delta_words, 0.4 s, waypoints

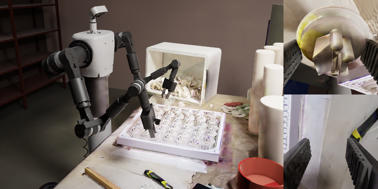R 59 708 1344, 25 97 1, -17 6 -98, 39. L 193 825 2221, -34 93 -16, 43 0 -90, 65. Camera 911, 0 34 94, 100 0 0

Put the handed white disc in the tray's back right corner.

R left 2 down 2 tipleft 1 close 1 L right 45 up 12 near 102 tipnear 3 cw 1 tipleft 1 close 41
